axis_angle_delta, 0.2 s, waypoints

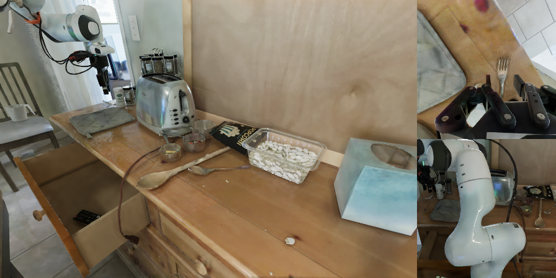R 551 479 73, -1 1 -100, 45 89 0, 44. Camera 282 -590 339, 57 66 -48, 75 -66 -1

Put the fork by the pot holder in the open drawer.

position: 0.1 1.3 -1.6; rotation: -0.96 -0.27 0.07 0.5; gripper: 4.4
